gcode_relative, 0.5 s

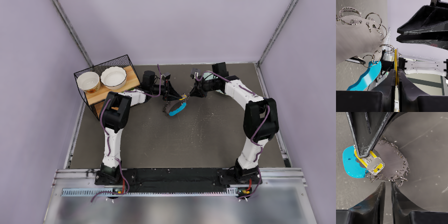R 406 -85 143, 18 85 -49, 98 -21 -1, 10. L 390 -22 135, 0 -98 -18, 4 -18 98, 4. Camera -165 16 960, 49 3 -87, 0 -100 -3

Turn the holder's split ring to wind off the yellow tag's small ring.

T1 G91 G1 X0.0 Y0.0 Z0.0 A0.0 B0.0 C0.0 S9.8
T2 G91 G1 X-0.2 Y2.1 Z0.0 A0.0 B0.0 C0.0 S0.1
